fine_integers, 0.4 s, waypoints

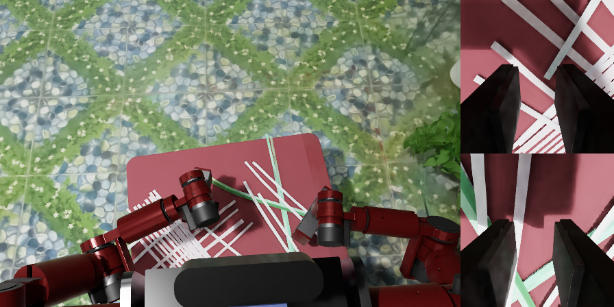R 262 -212 47, -1 3 -100, -78 63 3, 23. L 319 94 81, 0 0 -100, -97 26 0, 22. Camera 13 19 1246, 38 -2 -93, -6 -100 -1
26199,-21225,4664,-13527,28294,531,2283,31914,9442,8072,-19144,24859,22,2176

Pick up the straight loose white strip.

23748,-29730,3383,-11943,29023,-63,2225,31922,9441,8081,-19127,24868,17,2190
